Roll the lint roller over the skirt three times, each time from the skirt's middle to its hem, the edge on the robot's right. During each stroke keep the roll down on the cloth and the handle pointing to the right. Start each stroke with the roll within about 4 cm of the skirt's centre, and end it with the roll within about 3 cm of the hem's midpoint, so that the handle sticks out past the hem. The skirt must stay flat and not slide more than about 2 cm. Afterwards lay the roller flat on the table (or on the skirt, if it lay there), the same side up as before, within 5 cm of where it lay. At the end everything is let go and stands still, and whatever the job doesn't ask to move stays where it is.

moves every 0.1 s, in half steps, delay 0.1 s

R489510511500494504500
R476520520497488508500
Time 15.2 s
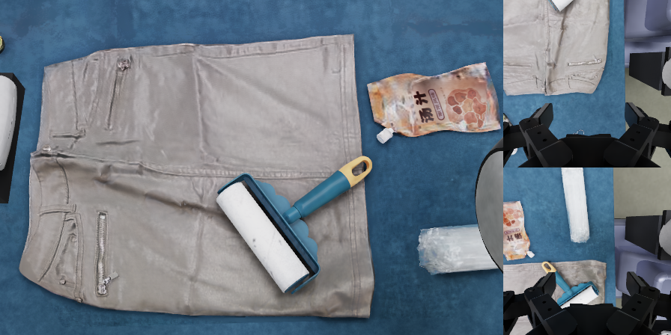C570 R563644292498600496500496400085e566556177 L440640292501600501500501400085e441557174

R459536535497478514500
R446548548495472520500
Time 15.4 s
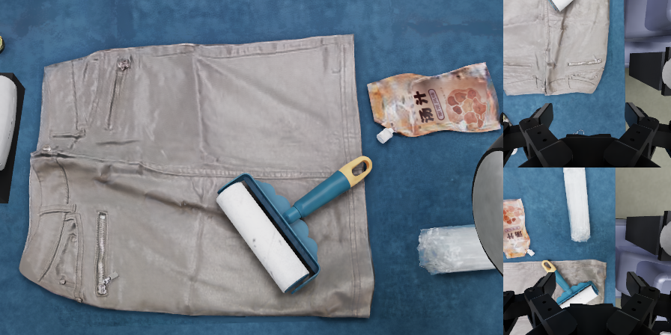C570 R561645293497600496504496400085e567556179 L440640292501600501500501400085e441557174

R442556556494470522500
R442558560492470522500
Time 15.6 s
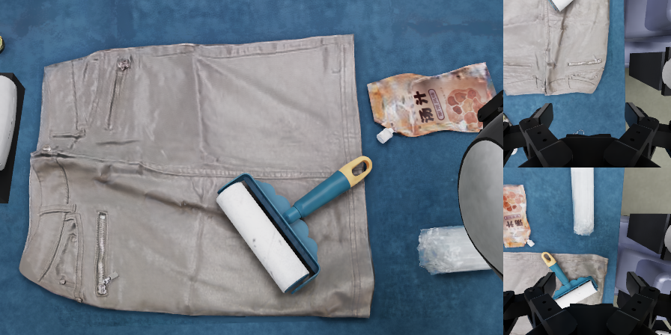C570 R557649296493600495512496401085e568554183 L440640292501600501500501400085e441557174

R441558562492468522500
R441556562492468522500
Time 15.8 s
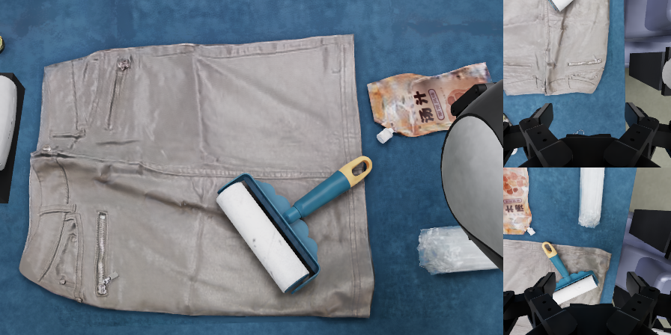C570 R553652299488599493520495402085e569551190 L440640292501600501500501400085e441557174

R441556564492468522500
R441556564492468522500
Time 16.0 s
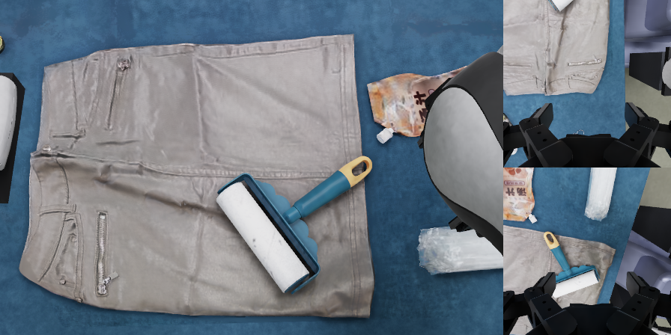C570 R549656303484598490528495404085e569550198 L440640292501600501500501400085e441557174

R441558564492468522500
R441558566494468522500
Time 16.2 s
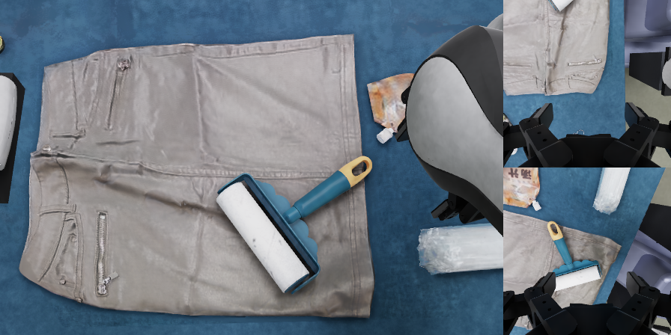C570 R544659306480597487536495407085e569549206 L440640292501600501500501400085e441557174

R445556562495470520500
R452552557495474518500
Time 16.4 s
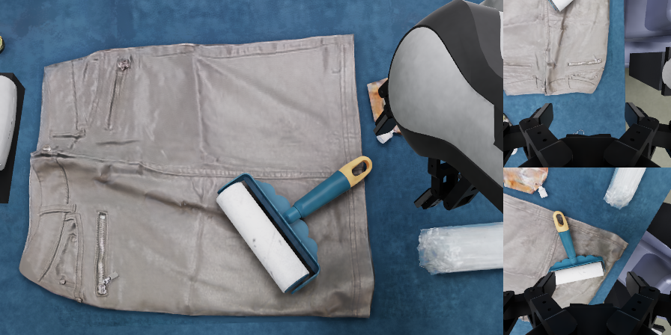C570 R540663310476596484544496410085e567548213 L440640292501600501500501400085e441557174

R460546551495478516500
R473534540497486512500
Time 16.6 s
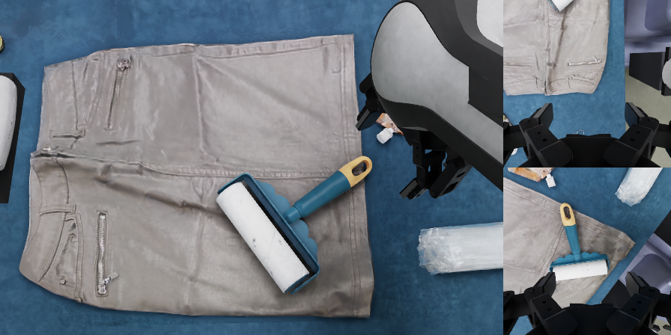C570 R537666313474595482549497413085e566549220 L440640292501600501500501400085e441557174

R477528534497488510500
R478524529497490508500
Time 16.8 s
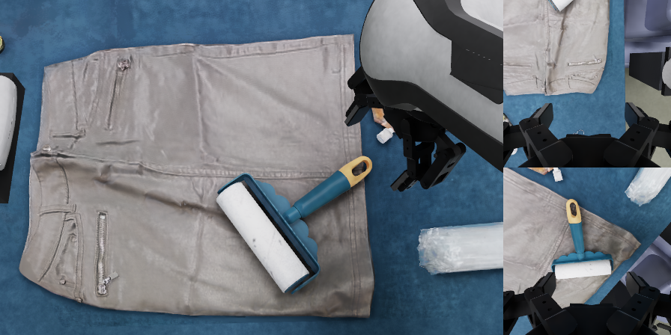C570 R536668315473594480552497415085e565549224 L440640292501600501500501400085e441557174

R478520525499490508500
R478520521497490508500
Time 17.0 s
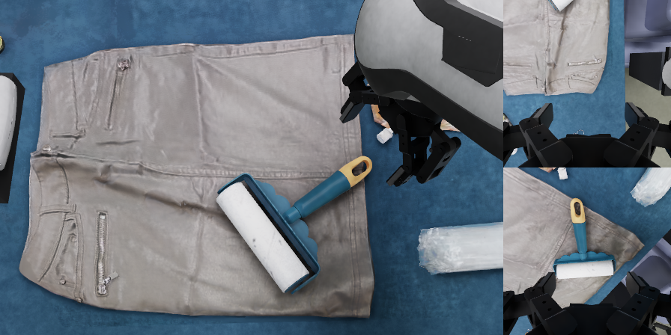C570 R534669317472594480554498416085e564549226 L440640292501600501500501400085e441557174

R481520519497492508500
R483520519497492508500
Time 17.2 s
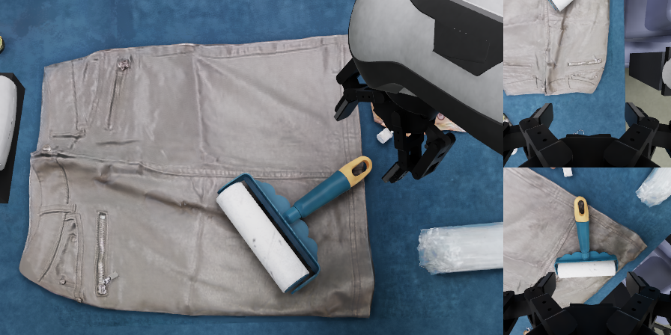C570 R533670318471593479556498417085e563550228 L440640292501600501500501400085e441557174

R483518517497492508500
R483516515497492508500
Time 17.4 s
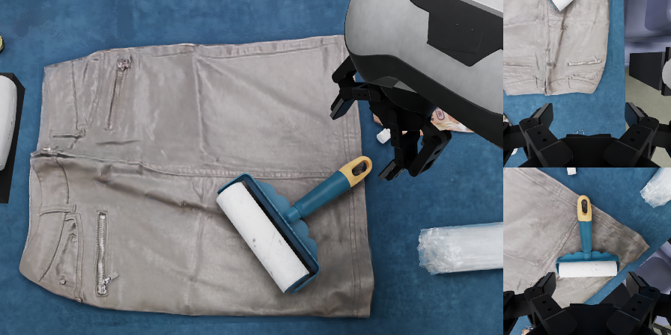C570 R533671319471593478557499418085e563550230 L440640292501600501500501400085e441557174

R487514511498496506500
R489510507498498504500
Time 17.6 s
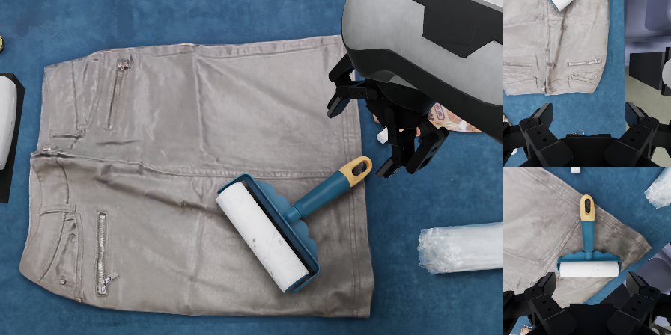C570 R532671320470593478559500419085e562550231 L440640292501600501500501400085e441557174

R492508505
R492506503
